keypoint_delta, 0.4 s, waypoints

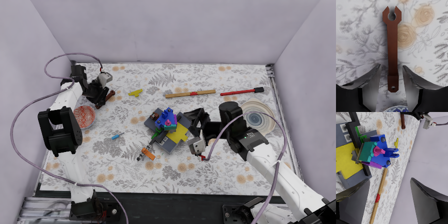R 72 688 307, -86 46 23, -31 -82 48, 65. L -345 883 522, 30 88 37, 78 0 -62, 35. Camera 909, 0 89 46, 100 0 0

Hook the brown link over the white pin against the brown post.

R500500500499496502501504498 L505504503503499500495498505
